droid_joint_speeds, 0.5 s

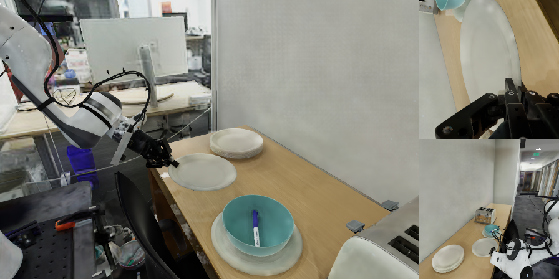R joints 99 56 -50 -130 -41 153 46, 464 223 63, 64 -58 -51, -42 30 -86, 7. Camera 266 -456 514, 39 80 -46, 90 -44 -1

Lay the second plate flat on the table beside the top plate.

[-0.06, 0.10, 0.07, 0.07, 0.02, 0.01, 0.04, 1.00]
